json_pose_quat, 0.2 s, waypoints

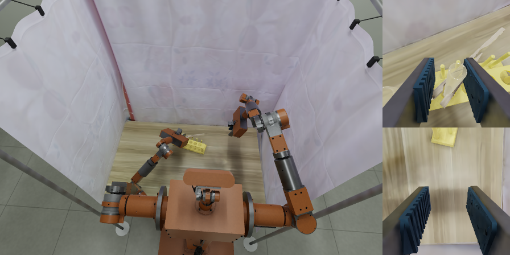R 530 -163 238, 1 28 -96, 100 -4 -1, 34. L 546 143 144, 65 -34 -68, -46 -89 0, 26. Camera -196 43 1368, 55 3 -84, 7 -100 1
{"right": {"position": [0.530, -0.163, 0.238], "rotation": [0.099, -0.715, -0.685, -0.100], "gripper": 0.034}, "left": {"position": [0.546, 0.143, 0.144], "rotation": [0.097, 0.889, -0.218, 0.391], "gripper": 0.026}}

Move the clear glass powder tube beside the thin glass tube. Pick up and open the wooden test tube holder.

{"right": {"position": [0.531, -0.162, 0.238], "rotation": [0.098, -0.717, -0.683, -0.101]}, "left": {"position": [0.537, 0.149, 0.163], "rotation": [0.100, 0.891, -0.214, 0.389], "gripper": 0.027}}
